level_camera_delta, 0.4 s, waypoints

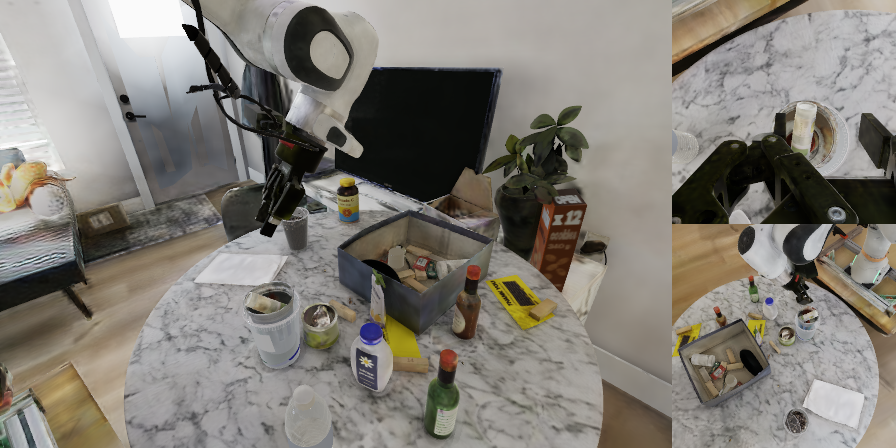R -140 261 496, -52 82 -24, -35 5 94, 56. Camera 578, -3 48 88, 100 6 0

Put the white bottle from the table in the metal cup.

R494506496503502500499
